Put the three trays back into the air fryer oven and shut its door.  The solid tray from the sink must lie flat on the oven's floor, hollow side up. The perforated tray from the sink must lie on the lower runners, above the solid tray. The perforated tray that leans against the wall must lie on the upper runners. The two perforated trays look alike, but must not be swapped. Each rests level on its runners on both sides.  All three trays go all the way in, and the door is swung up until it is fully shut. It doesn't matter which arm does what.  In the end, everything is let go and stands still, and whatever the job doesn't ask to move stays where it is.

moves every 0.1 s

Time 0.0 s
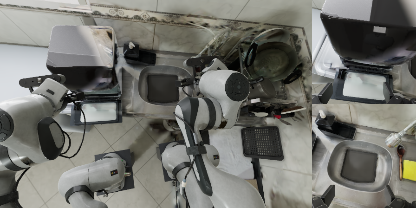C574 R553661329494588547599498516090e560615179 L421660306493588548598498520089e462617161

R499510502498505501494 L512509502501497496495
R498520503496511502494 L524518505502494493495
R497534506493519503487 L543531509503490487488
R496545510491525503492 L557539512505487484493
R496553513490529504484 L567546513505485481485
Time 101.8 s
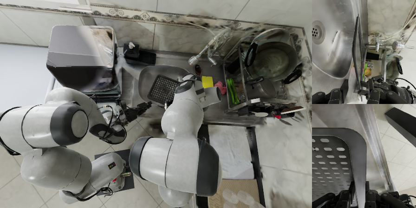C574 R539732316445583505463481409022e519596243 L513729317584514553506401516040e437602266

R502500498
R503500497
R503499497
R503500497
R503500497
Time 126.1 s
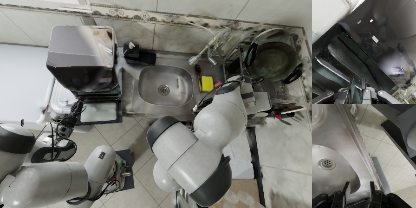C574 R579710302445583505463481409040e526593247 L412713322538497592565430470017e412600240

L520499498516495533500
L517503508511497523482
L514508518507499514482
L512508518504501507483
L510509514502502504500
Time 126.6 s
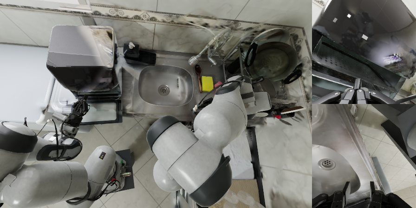C574 R579710302445583505463481409040e526593247 L416713324535494593580451467000e412600242

L507510508501502503500
L504510505
L503509505
L503509505
L503509504
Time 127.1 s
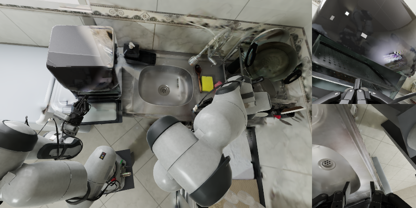C574 R579710302445583505463481409040e526593247 L417714325536494593581452466000e411601243

L503507504
L502505502
L501502501
hold
hold
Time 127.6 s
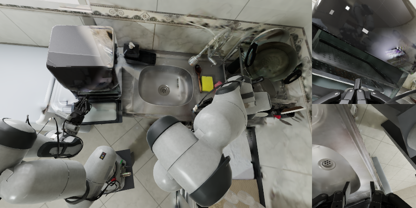C574 R579710302445583505463481409040e526593247 L417716326537494593581453465000e409603244

L500498499
L500498499
L500498499
L500498499
L500498499
L500497499
L500497499
L500496501499499500500
L500494503499498500500
L502494508
L505495512
L506497515
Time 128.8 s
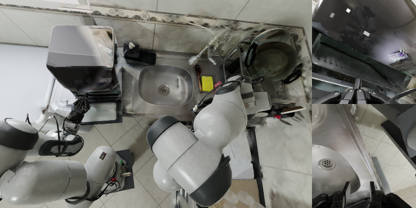C574 R579710302445583505463481409040e526593247 L417715329535495594582454467000e411602244

L506498516
L505499517
L503499519
L502499520
L502499522
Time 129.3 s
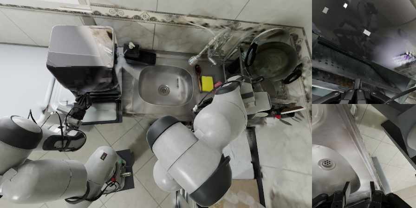C574 R579710302445583505463481409040e526593247 L418714335534495594583454467000e413601247

L502500521
L502500519
L501501516
L500502512
L500502511
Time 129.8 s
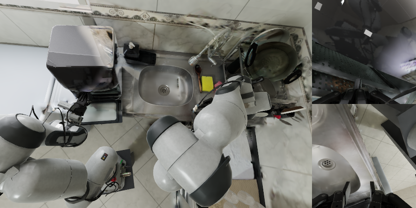C574 R579710302445583505463481409040e526593247 L419714340535495594583454467000e414601248

L500503511
L500503513
L500503514
L500503511
L500504509
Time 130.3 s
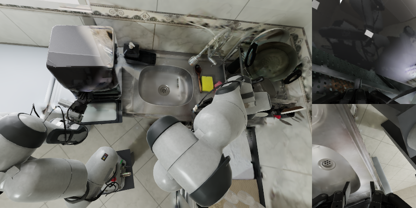C574 R579710302445583505463481409040e526593247 L420713342535495594583455467000e415601249

L499504506
L499504505
L499504505
L499504505
L499505505
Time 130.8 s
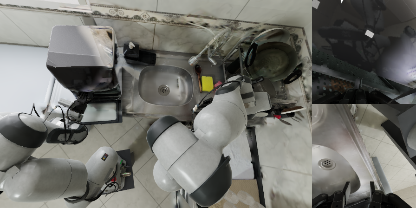C574 R579710302445583505463481409040e526593247 L420713343535495594582454467000e415601249

L499505504
L499504504
L499503504
L499503504
L498502504
L498502504
L498502504
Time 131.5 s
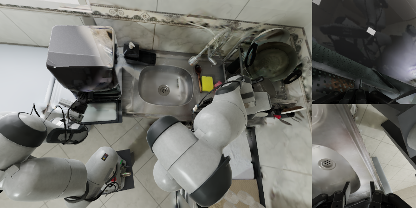C574 R579710302445583505463481409040e526593247 L420714342535495594582452467000e414602250

L498501504
L498500504
L498499504
L498498504
L498497504
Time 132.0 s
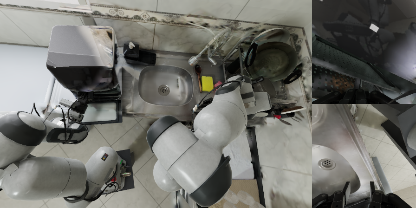C574 R579710302445583505463481409040e526593247 L420715343535496594581452467000e413603250

L499496503
L500496501
L501496500
L501497499
L501497498
